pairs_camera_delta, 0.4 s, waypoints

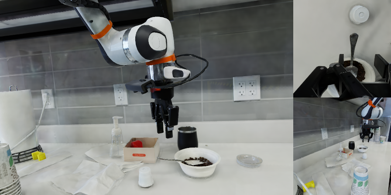R 57 113 576, 6 99 11, -41 -8 91, 51. Camera 342, -7 -99 -11

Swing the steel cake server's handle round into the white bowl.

position x=+2 y=+1 z=+2 rotation rx=-0.3 ry=+0.1 rz=-0.1 grip=-1
